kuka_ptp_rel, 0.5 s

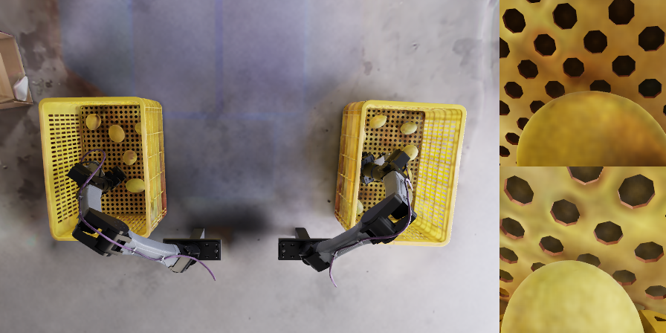R joints -44 147 81 -34 -17 22, 290 -425 41, 9 32 -94, -92 -35 -20, 54. L joints 54 144 83 -27 -10 14, 220 556 51, -12 12 -99, 63 -76 -17, 90. Camera 489 -1 1500, -14 0 -99, 0 -100 0

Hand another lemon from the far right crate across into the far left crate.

R: PTP_REL {A1 -1.34, A2 -7.29, A3 -1.76, A4 -4.84, A5 -0.85, A6 -4.47}
R: GRIP(48.0)
L: PTP_REL {A1 -0.34, A2 -7.29, A3 -0.61, A4 -7.39, A5 0.66, A6 0.27}
L: GRIP(90.9)
